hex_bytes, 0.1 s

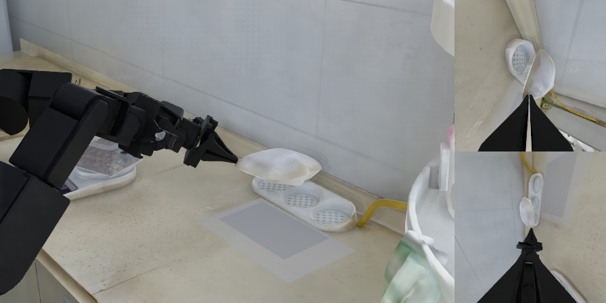R -93 422 1061, 68 49 54, -38 87 -31, 12. L 11 533 1225, 87 49 -3, 49 -87 0, 2. Camera 621, 0 39 92, 100 0 0

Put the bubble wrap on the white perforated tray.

800800800800800800DC082E78682C8DC8337E6FFF
